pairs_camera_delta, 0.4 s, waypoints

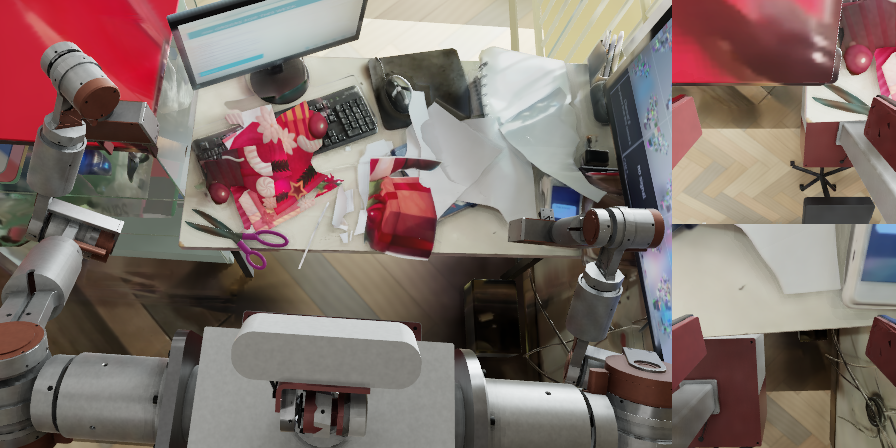R 431 28 1186, 1 7 100, 100 9 -1, 84. L -414 -152 1095, -2 31 95, 100 7 -1, 84. Camera 1236, 2 -33 -94

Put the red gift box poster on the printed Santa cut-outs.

R: position x=-24 y=+6 z=+1 rotation rx=+0.5 ry=+5.7 rz=-6.1 | L: position x=-1 y=+1 z=+0
